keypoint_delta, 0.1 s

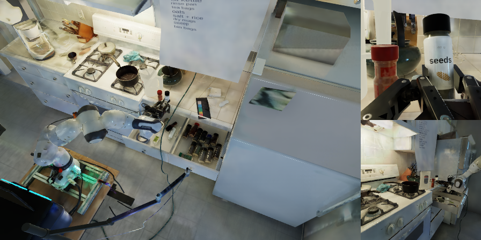R -105 1366 1124, 45 -13 89, 89 -2 -45, 36. Camera 1638, 0 82 57, 100 0 0

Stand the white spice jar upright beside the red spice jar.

R521520511536476477472477508
